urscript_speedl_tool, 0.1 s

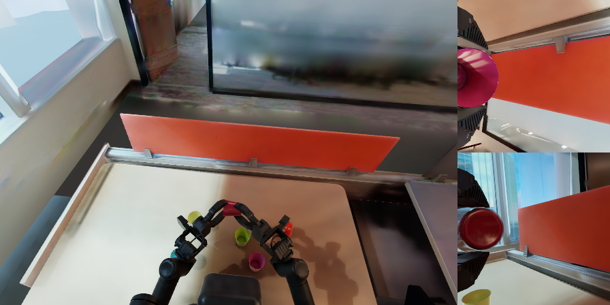R 58 972 523, -71 5 71, -2 100 -9, 63. L 12 973 537, 69 7 72, 1 -100 9, 76. Camera 1241, 2 75 67, 100 -3 0

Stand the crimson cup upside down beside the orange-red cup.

speedl(in_tool([0.013, 0.006, -0.013, -0.02, 0.03, 0.00]), a=5) # right
rq_move(142) # right
speedl(in_tool([-0.017, 0.002, -0.023, -0.01, -0.04, 0.01]), a=5) # left
rq_move(21) # left
